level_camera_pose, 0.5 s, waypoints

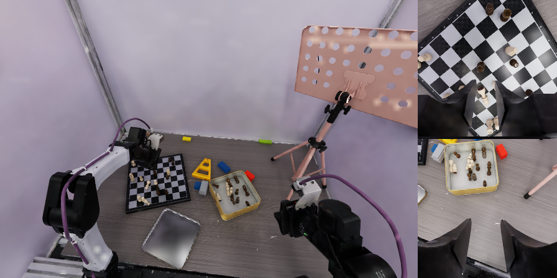R 242 561 251, -22 52 82, 97 0 25, 45. L -240 719 538, 24 82 52, 91 -1 -41, 29. Camera 828, 2 71 71, 100 -3 0
R560640313478552582597500525045 L440680385524582552591499459029

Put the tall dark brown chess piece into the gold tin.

L438690387524583550591499459029
